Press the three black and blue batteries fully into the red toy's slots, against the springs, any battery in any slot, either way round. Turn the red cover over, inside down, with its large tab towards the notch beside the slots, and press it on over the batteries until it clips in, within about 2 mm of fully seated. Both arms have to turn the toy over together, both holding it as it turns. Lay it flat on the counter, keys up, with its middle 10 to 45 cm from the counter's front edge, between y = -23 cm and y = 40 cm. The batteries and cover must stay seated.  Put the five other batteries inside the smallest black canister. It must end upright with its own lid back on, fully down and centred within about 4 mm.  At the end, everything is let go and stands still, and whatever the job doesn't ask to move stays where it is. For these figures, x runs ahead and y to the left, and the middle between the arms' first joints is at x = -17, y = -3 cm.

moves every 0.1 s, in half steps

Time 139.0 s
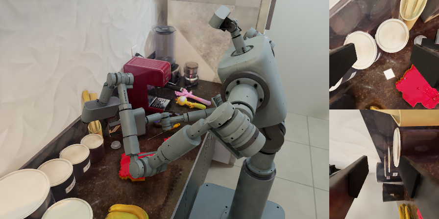C534 R435702503413492452496599491050e592704548 L420685480461591516575521563089e478677414

R598470564476508505500e612520452
R617484590479510502500e629514445
R630500615487516499500e637502444
R640518624493518494500e640490445
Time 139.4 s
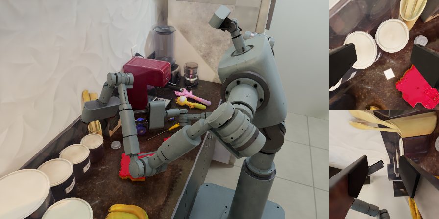C534 R457698520410485459493598479050e615707539 L420685480461591516575521563089e478677414

R644528620500518489500e630478449
R643542612507516486500e619470453
R625540589511512485500e597468462
R598534566509510485500e573472472
